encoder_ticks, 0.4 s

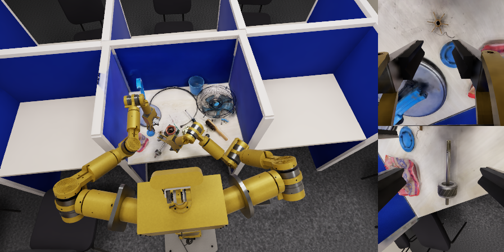R joints -58 103 59 -81 8 83 87, 409 102 88, 32 43 -85, -49 -69 -53, 91. L joints -145 -110 -136 48 46 -85 -55, 555 161 70, 5 -4 -100, -82 56 -6, 40. Camera -176 -34 1444, 46 -3 -89, -10 -100 -2
1391,3221,2722,1131,2137,2995,3034,91,396,793,504,2594,2570,1084,1417,40

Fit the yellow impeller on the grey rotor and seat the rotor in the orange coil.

1387,3222,2720,1149,2134,2972,3033,62,400,791,505,2580,2568,1098,1433,41
